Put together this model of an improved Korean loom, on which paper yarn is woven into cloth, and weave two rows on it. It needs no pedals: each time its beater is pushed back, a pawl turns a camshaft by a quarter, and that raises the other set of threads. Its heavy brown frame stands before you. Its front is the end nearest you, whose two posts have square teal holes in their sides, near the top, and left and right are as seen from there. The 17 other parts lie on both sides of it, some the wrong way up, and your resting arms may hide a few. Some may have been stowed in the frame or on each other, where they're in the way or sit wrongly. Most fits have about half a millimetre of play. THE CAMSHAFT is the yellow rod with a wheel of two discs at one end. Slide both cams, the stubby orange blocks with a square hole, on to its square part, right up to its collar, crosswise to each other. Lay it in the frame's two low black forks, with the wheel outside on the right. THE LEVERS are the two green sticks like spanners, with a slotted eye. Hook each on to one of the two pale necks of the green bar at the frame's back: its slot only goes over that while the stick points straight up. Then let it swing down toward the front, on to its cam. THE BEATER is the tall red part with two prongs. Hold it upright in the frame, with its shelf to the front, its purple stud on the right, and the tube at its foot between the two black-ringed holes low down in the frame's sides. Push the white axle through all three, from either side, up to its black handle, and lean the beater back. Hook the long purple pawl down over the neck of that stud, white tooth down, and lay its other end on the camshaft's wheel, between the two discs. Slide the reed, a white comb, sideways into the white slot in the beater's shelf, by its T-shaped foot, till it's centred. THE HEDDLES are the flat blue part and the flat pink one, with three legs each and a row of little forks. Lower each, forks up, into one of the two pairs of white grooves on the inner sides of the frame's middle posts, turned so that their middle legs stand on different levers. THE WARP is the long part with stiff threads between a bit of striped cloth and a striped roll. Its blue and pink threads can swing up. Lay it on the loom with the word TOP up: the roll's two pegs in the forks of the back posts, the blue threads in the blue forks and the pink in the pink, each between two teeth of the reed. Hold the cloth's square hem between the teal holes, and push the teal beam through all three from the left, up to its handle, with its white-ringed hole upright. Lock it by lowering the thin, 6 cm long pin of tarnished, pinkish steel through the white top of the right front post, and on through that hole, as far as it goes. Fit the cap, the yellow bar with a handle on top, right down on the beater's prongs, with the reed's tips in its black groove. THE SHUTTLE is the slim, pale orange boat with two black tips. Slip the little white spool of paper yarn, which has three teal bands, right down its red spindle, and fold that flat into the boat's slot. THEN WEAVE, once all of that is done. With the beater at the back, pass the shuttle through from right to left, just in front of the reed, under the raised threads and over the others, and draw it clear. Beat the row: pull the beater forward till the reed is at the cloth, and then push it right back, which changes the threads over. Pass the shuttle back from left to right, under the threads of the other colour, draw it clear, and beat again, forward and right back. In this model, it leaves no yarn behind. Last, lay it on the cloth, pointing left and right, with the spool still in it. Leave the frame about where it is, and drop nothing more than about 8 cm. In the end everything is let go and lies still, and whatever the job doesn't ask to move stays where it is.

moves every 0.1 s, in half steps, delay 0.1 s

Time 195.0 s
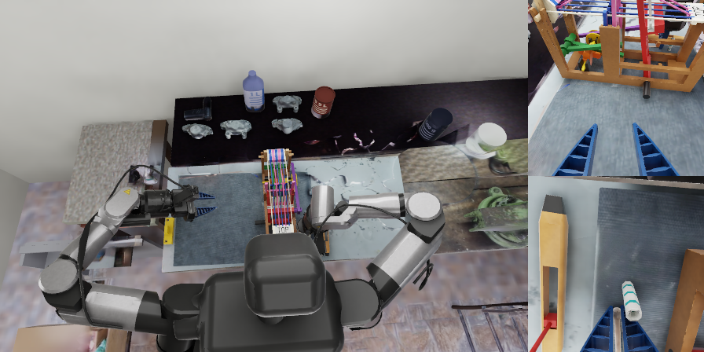C567 R538782310500600497401500486007e598686298 L452747328585550519523499403034e378684258

R497410502501504504493
R496386501501508509493
R491370504499520520493
R487366499493528529493
R484374498485542539493
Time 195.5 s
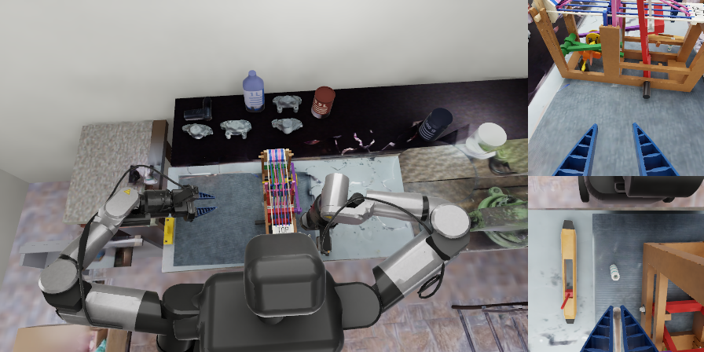C567 R536757308490599493401489496007e604676289 L452747328585550519523499403034e378684258

R479384495479554548493
R479404490470558552493
R481422489464556553493
R482444488454552550493
R483456485449548549493
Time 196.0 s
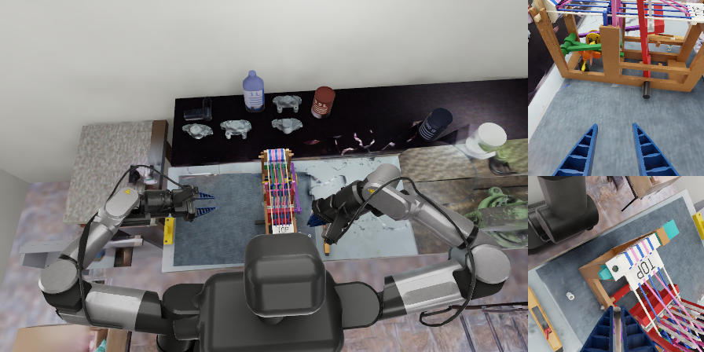C567 R530732304447584485420457541007e614672269 L452747328585550519523499403034e378684258

R483468482443544548493
R486474483439540546493
R484484484434532545493
R484490484432526546493
R485500481436518541493
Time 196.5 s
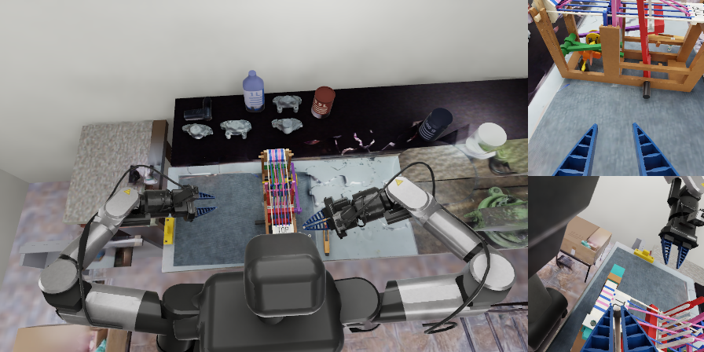C567 R524721300409536477465469588007e617674261 L452747328585550519523499403034e378684258

R486506483441512535493
R488512486456506527493
R492518488467502520493
R496512493482500510493
R499506498494500502493
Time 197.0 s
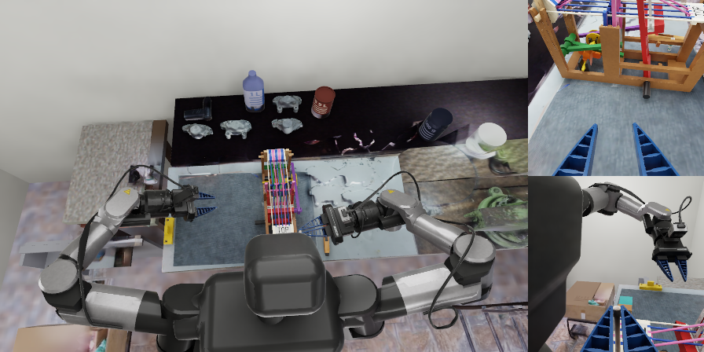C567 R522723297403502477477499597007e617681268 L452747328585550519523499403034e378684258

hold
hold
R500500500499500503493
R500502500
R499506498
R500508500
